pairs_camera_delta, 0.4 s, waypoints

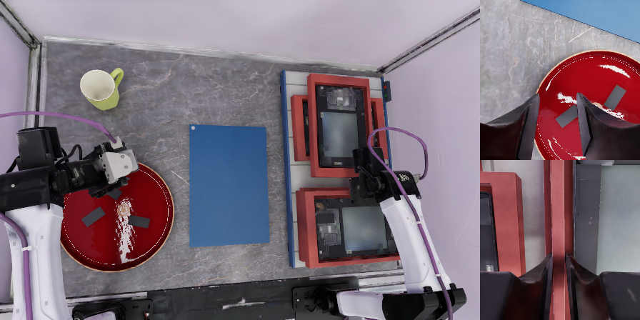R 347 95 879, 41 15 90, 4 98 -18, 13. L -271 22 683, 54 -16 82, 35 93 -5, 40. Camera 900, 23 -13 -96

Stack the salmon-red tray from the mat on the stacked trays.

R: position x=+6 y=-10 z=-7 rotation rx=+2.6 ry=+1.7 rz=+0.4 grip=+15 | L: position x=+0 y=+0 z=+0 rotation rx=+0.0 ry=+0.0 rz=-0.1 grip=+1
